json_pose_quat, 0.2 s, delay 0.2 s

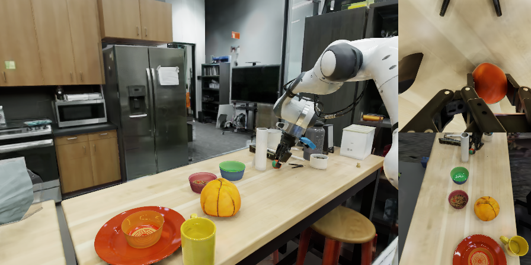R 599 -303 22, 24 30 -92, -78 63 0, 41. Camera -49 645 463, 78 -57 -24, -59 -81 -2
{"arm": {"position": [0.599, -0.303, 0.022], "rotation": [0.176, -0.421, 0.886, 0.083], "gripper": 0.041}}

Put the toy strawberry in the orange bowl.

{"arm": {"position": [0.567, -0.310, 0.084], "rotation": [0.174, -0.420, 0.887, 0.085], "gripper": 0.002}}
